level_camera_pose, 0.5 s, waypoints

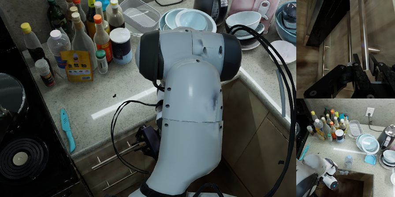R -48 1114 506, -69 72 4, -44 -46 77, 21. Camera 1030, 0 83 55, 100 0 0
R488779377431572504456454577021

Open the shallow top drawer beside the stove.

R490778375432573503455455578020
